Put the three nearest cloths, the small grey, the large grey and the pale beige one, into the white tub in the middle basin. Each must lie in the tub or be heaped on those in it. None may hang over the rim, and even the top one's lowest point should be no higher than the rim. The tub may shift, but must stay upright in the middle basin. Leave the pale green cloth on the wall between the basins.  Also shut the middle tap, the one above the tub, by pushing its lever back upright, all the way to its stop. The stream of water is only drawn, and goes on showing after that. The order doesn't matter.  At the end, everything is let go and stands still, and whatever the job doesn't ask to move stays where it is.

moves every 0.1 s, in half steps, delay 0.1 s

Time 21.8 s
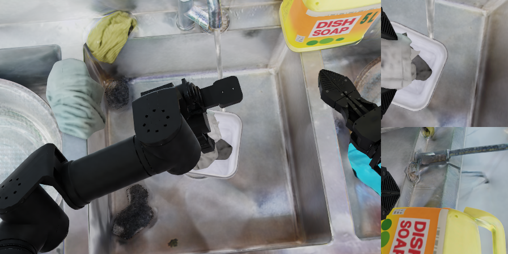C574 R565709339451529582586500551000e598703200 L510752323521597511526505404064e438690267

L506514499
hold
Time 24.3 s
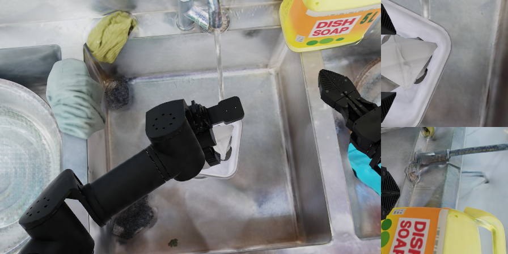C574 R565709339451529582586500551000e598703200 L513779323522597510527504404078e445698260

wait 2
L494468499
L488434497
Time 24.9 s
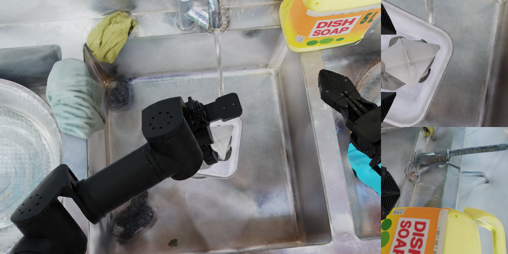C574 R565709339451529582586500551000e598703200 L510767321521597509527503404078e439695263

L480380502
L482404502
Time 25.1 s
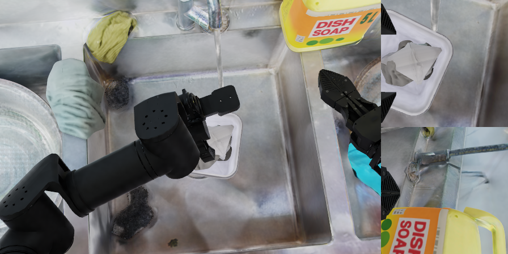C574 R565709339451529582586500551000e598703200 L508754322522597510527504404078e435691266

L488452499
L498482502
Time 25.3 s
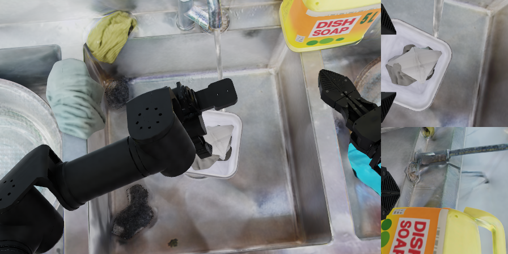C574 R565709339451529582586500551000e598703200 L506748322522597511527505404078e433688268

hold
hold
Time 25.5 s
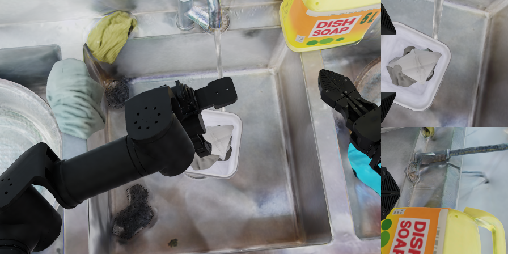C574 R565709339451529582586500551000e598703200 L506748322522597511527505404078e433688268

hold
hold
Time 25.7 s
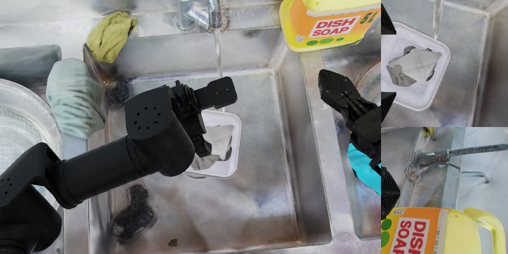C574 R565709339451529582586500551000e598703200 L506748322522597511527505404078e433688268

hold
hold
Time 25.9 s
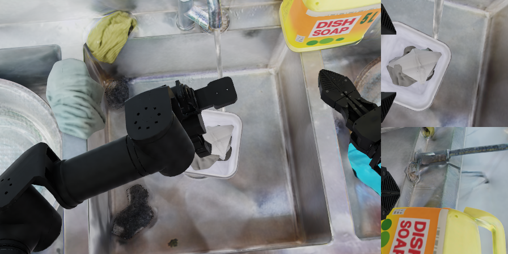C574 R565709339451529582586500551000e598703200 L506748322522597511527505404078e433688268

hold
hold
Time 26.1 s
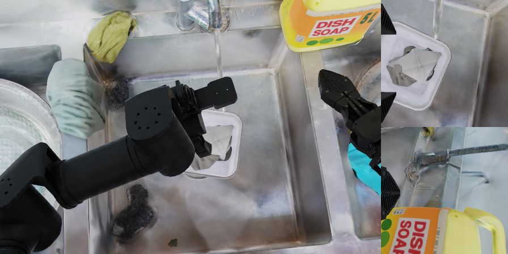C574 R565709339451529582586500551000e598703200 L506748322522597511527505404078e433688268

hold
hold
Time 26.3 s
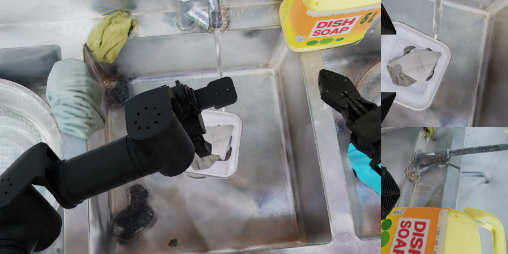C574 R565709339451529582586500551000e598703200 L506748322522597511527505404078e433688268

hold
hold
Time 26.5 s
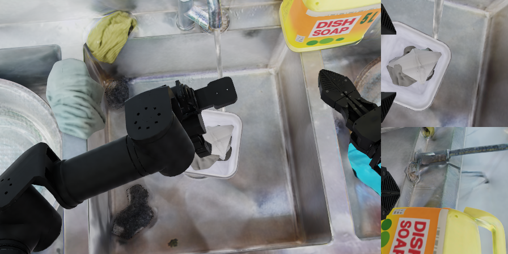C574 R565709339451529582586500551000e598703200 L506748322522597511527505404078e433688268

done
